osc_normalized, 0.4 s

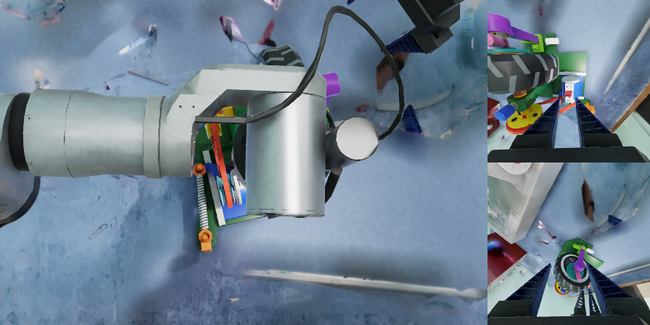R 525 -188 197, 10 29 -95, -76 -59 -26, 74. L 345 -47 126, 17 -3 -98, -96 -23 -16, 32. Camera 155 -2 858, 27 -3 -96, -1 -100 3

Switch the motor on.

[0.000, 0.000, 0.000, 0.000, 0.000, 0.000, -0.44, 0.024, 0.006, -0.145, 0.014, 0.001, 0.004, 0.51]
